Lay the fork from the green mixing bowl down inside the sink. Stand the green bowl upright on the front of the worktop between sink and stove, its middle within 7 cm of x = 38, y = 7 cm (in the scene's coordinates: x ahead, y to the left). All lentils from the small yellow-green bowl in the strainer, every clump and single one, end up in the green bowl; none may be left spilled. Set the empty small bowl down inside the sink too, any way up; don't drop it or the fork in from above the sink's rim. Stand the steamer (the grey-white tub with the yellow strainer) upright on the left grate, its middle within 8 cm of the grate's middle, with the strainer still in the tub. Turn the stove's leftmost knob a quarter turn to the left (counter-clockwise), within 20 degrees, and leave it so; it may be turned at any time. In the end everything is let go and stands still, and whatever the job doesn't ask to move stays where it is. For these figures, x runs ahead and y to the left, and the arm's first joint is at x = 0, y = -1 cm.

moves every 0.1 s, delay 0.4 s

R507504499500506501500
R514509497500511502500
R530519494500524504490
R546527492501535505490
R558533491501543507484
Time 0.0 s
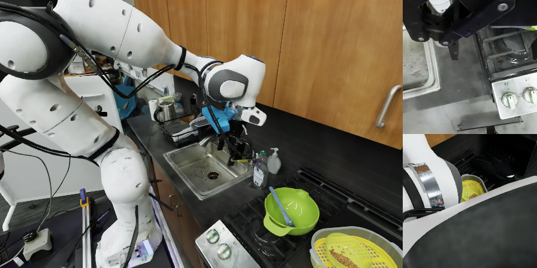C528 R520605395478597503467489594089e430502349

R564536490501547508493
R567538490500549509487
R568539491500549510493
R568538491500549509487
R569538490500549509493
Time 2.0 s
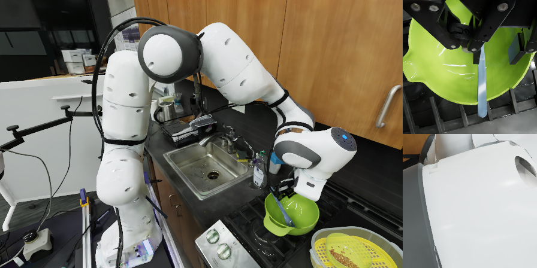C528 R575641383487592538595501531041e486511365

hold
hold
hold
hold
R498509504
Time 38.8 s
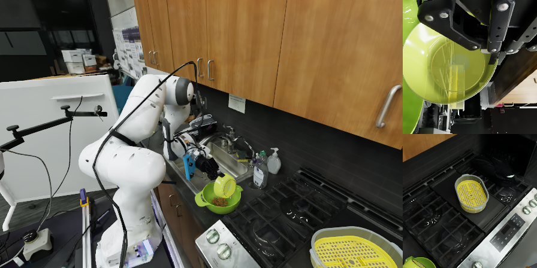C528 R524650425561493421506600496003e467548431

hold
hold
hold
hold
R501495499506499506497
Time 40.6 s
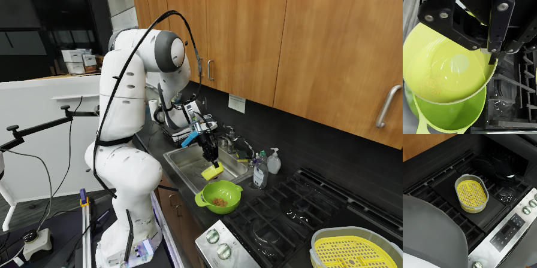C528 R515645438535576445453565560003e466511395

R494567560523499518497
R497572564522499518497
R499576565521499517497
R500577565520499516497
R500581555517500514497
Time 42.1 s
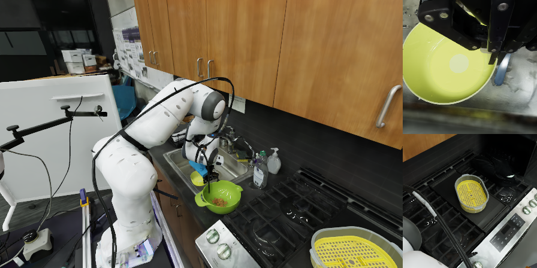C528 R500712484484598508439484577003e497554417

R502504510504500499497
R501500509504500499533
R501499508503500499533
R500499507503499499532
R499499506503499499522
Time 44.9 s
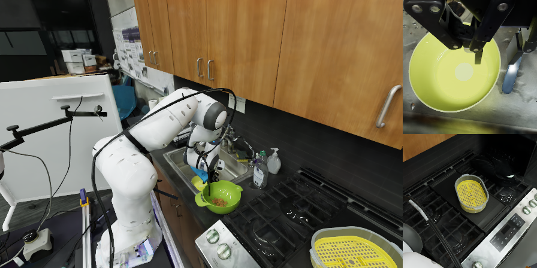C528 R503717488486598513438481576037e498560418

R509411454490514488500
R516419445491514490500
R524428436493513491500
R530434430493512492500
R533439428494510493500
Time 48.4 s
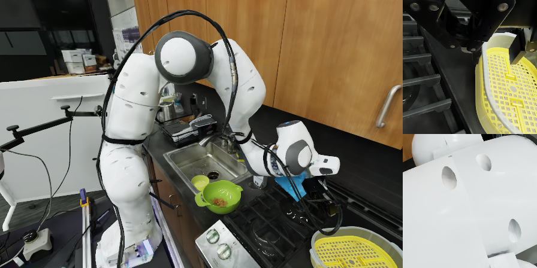C528 R606642363542587475493531595042e492516373

hold
R499499498
R498499498
R497498498
R497498499
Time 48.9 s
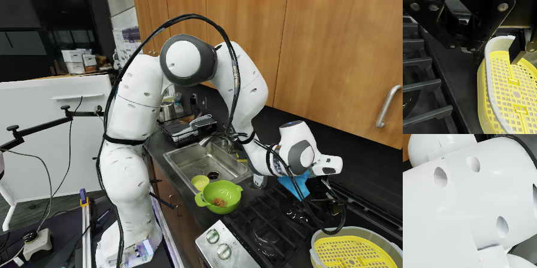C528 R609643364543587475493531595042e494517375

R497498500
R498498501
R498498501
R498497500
R498497500
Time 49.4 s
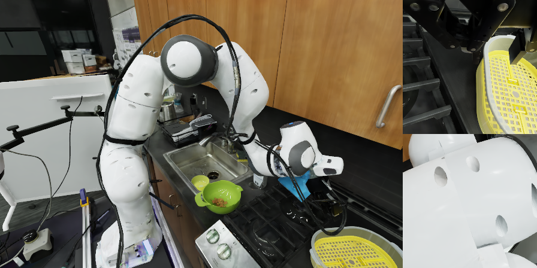C528 R609643363542587474493531595042e494517374

R499498500
R498498500
hold
R498500500
R498501500
R498501500
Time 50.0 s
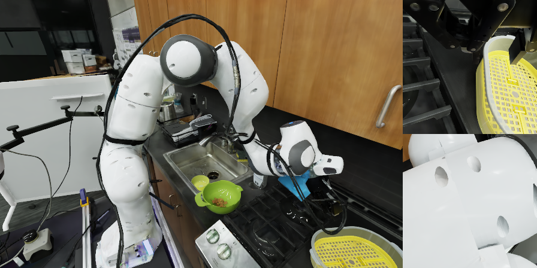C528 R609643364542587474493531595042e494517374

R498501500
R501507499501500499500
R505512497
R512523494501501497500
R520534491501502496500
R526540490501502495500
R530542490501502495500
R531537491501501495500
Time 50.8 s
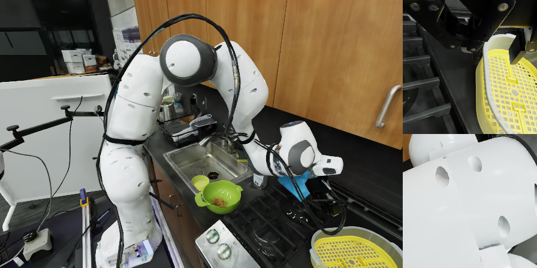C528 R608644363542587474493531595042e494518374

R530531493501501496500
R526524496501501496500
R523518499501501496500
R519514502502501496460
R516511503502501496460
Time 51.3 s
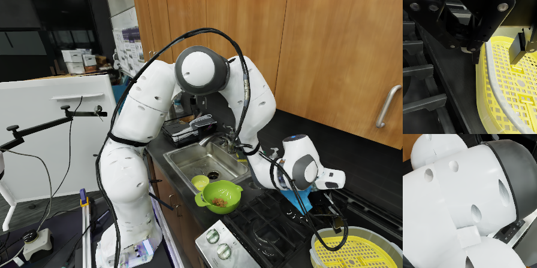C528 R612654359542587474494532595042e501524377

R514509503502501496461
R513508503502501496471
R513507502502501496482
R513507502502502496489
R511506501502501497489
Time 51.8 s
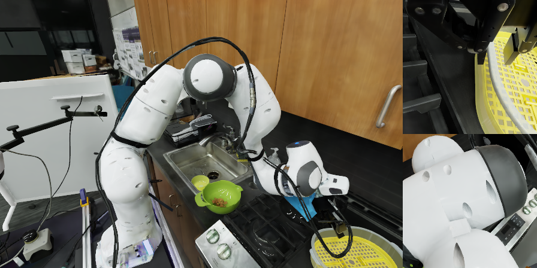C528 R615658358542586473494533594024e505529378

R509505499501501498489
R505498498
R501492498
R498479499
R497467500
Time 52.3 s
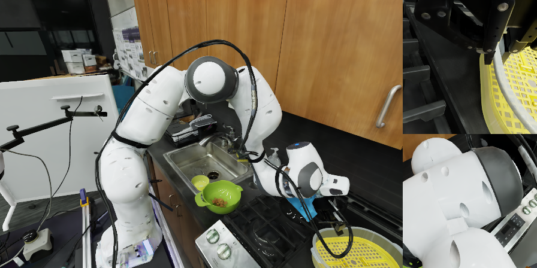C528 R617659359545586474495531595012e506530378

R495462501
R492461502
R489469502499499503490
R486477502498499504490
R485484503498498504490
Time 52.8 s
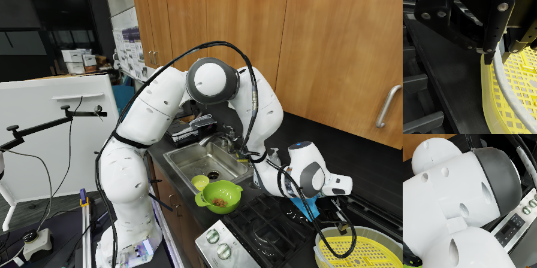C528 R620657359546585475497530595012e506530378

R484488503499498504490
R484488503499498504490
R484488503499498504490
R486487503499498503490
R491486502
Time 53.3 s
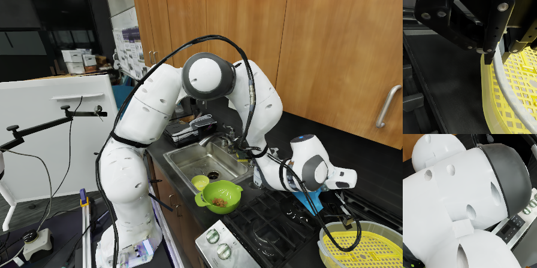C528 R621651359547584474499530595012e504527377

R496487501
R499491500
R501496500
R502501500
R503503500
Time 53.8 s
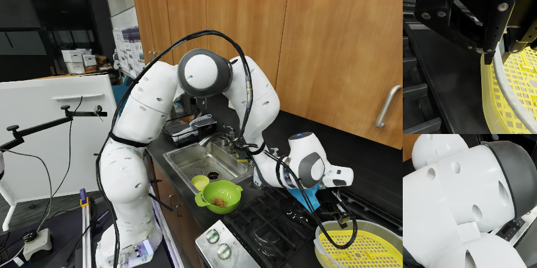C528 R617650360545586474496531595012e502525376

R503503500
R504503500
R504503500
R504503500
R504503500
R504502500
R504501500
R505500500
R504500500
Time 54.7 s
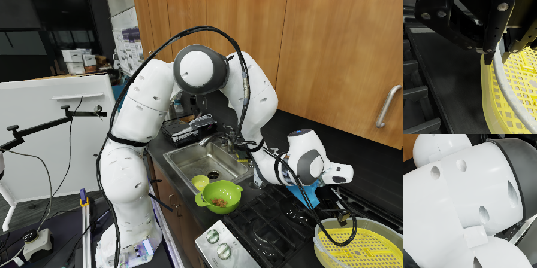C528 R616648360545586474495531595012e500523375

R503500500
hold
hold
hold
R494499507501498500490
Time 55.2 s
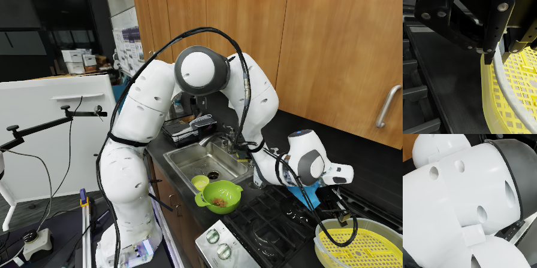C528 R617648360545586474495531595012e501523375

R489499514501496500490
R475499532501491500490
R461499548500486500490
R446497561500482500490
R437494567500480501490
R432492569501480501490
R430491568501480501490
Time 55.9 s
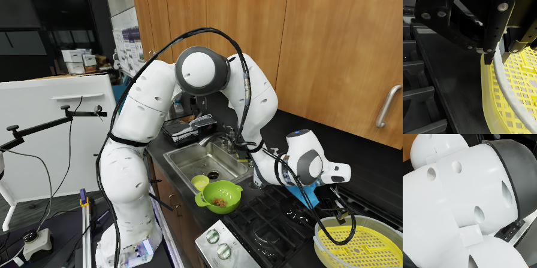C528 R616649364546585476491531595012e500523377

R432491563501481501490
R434493560502481502490
R440494553502483502490
R445495548502484502490
R454503536501488501490
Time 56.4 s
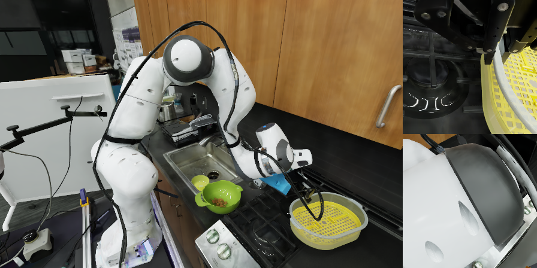C528 R599649389552585488468533589011e490519388

R461512528501490501490
R473522515501494501490
R484528505500497501490
R492525498
R496520496
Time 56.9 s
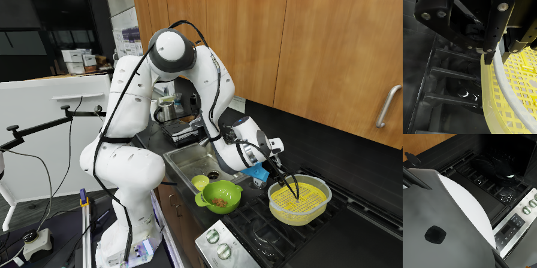C528 R582648410553585500450532580011e478518398

R497511498
R498505500
R499501502501500500525
R497501501500500500525
R497501501500500500525
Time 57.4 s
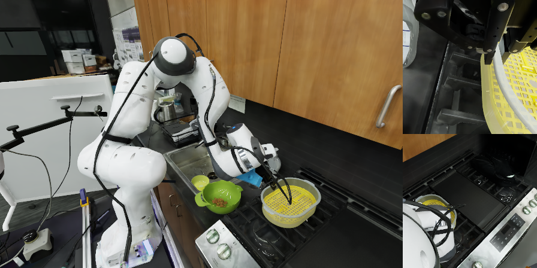C528 R577656412552586502446531578011e477524408

R496501500500500500515
R496502500500500500506
R496501500
R496501499e499498499
R497501499
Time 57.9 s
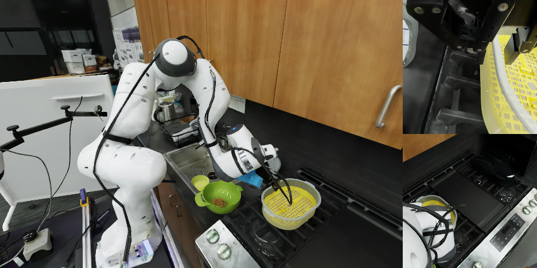C528 R578657412552585502446531578034e477525410

R497500498
R497501499
R498500499
R498500501
R498499502
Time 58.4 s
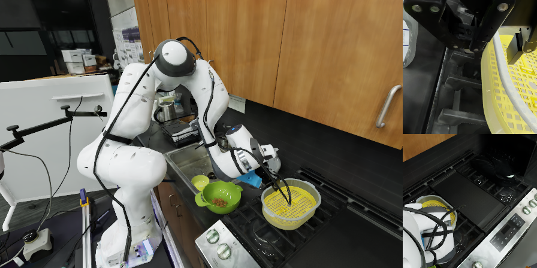C528 R577657412552585501447531579037e477526411

R499499502
R499498501
R500498500
R500498500
hold
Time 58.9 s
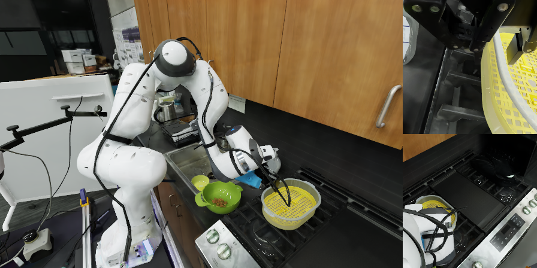C528 R577657412552585501446532578037e477526411

hold
hold
hold
hold
hold
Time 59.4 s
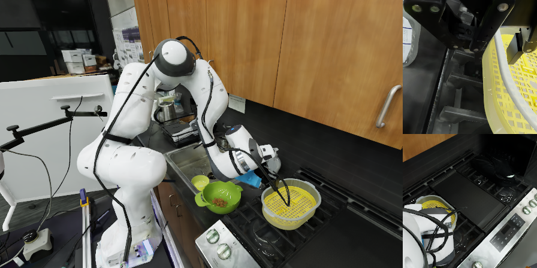C528 R576657412552585502446531578037e477525410

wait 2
R495492499
R490483499
R478470496502505503500
R467460493504509505500
R458465487510519512500
R451474482516528517500
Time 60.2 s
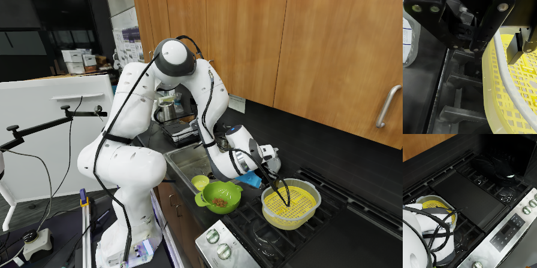C528 R576657412552585502446531578037e477523408

R449482479521535521500
R452483477522537522500
R452486476522537523500
R451491476521538523500
R451496477521539523500
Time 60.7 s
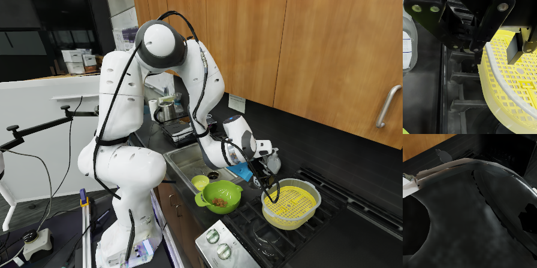C528 R567649408543590499461520590037e472510388

R453499478520540522500
R457502478518541520500
R461504478516542519500
R464508477514545518500
R466511478513547518500
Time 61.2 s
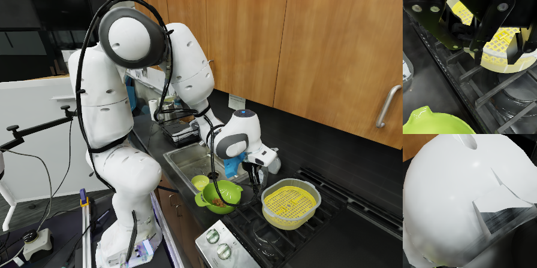C528 R552645399517598509507489599037e465502364

R468514478511549517500
R469516479509550516500
R470519479507552515500
R472521478505552515500
R475522476503553513500
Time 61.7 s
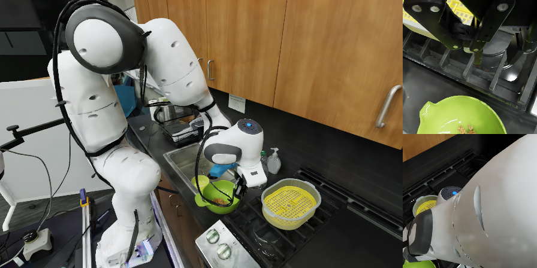C528 R538647392503597525556478580037e459501354

R476522475501553513500
R477522476499554511500e506500509
R476521477498554510500e508500513
R476521476495554509500
R475522474493553510500
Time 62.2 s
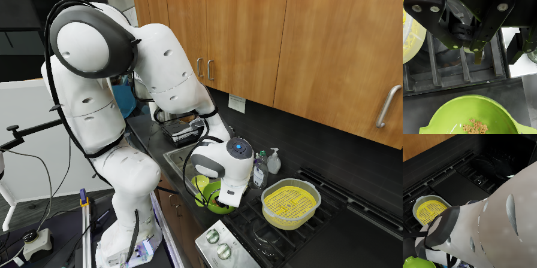C528 R526653386502594534594487533037e457501350

R475522472490552510500
R475522470488552510500
R477522468486550509505
R480521467486548509505
R488518469486538507505
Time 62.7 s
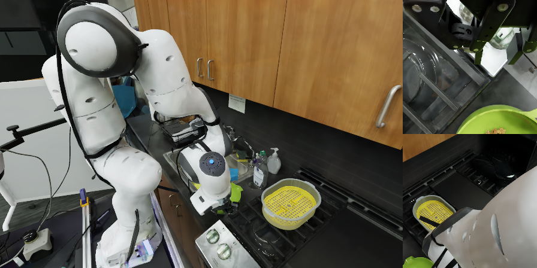C528 R516659381511594534596499471037e458501353

R494515471487531505500
R501510475489520504500
R504506479490513502500
R506504482491509502500
R506502484492507501500
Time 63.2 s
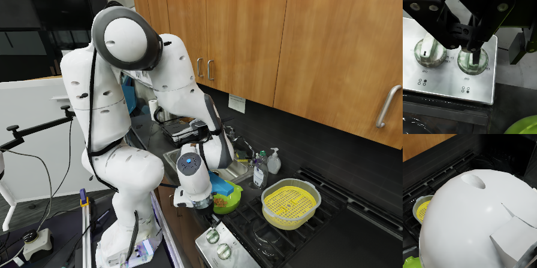C528 R505665376515597521565506424042e463502363

R506502485493506501500
R506501485493506501500
R505502488494505501500
R503502492495504501500
R502502495497502501500
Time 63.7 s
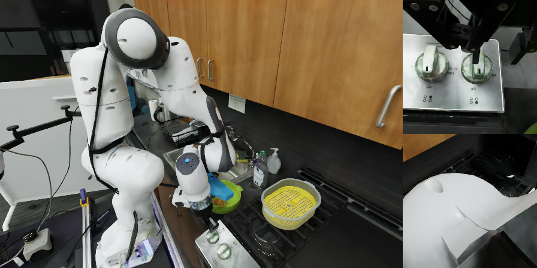C528 R504666373515598516557504418042e465503369

R501501497
hold
hold
hold
R500498501
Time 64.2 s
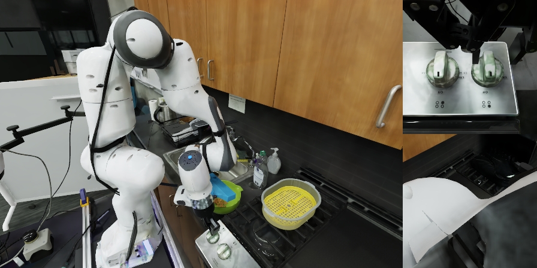C528 R506667370514599509554500416042e466504373

R499498502
R499498502
R498498502
R498499502
R498499502
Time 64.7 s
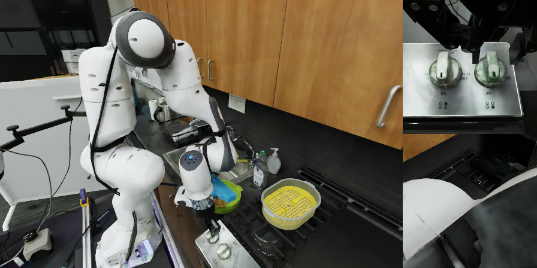C528 R506667369514599508553499415042e467504374

R497499501
R498499500
hold
hold
hold
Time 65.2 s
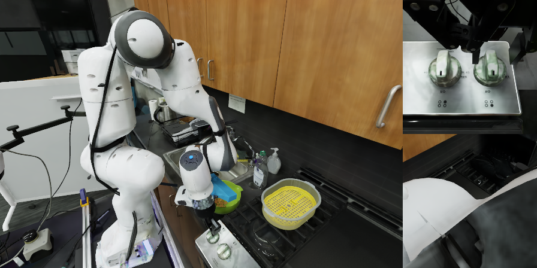C528 R506667370514599508554499416042e467504373

hold
hold
hold
hold
hold
